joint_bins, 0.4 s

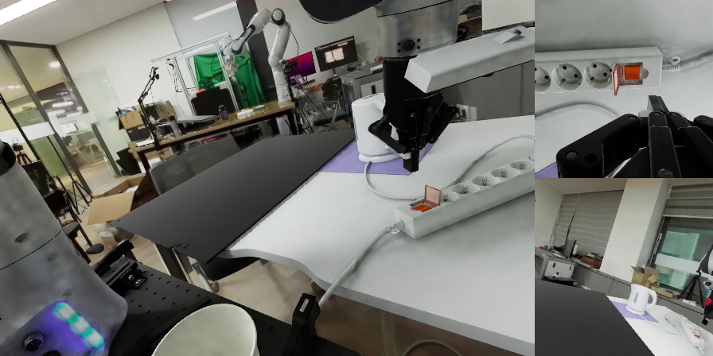R joints -13 23 -27 -126 35 142 -113, 432 -332 128, 11 13 -98, -71 70 2, 0. Camera -6 -427 315, 70 64 -33, 57 -77 -28

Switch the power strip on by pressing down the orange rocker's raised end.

123 135 132 132 132 130 120 0
